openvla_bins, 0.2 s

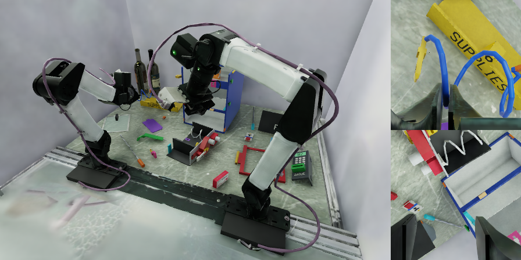R 5 -77 699, -27 54 80, -56 -76 32, 45. L -310 -171 1084, -13 -30 95, 83 -55 -5, 4. Camera 627, 0 -82 -58

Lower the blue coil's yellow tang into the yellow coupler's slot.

132 114 124 124 118 146 134 140 128 115 142 140 140 0
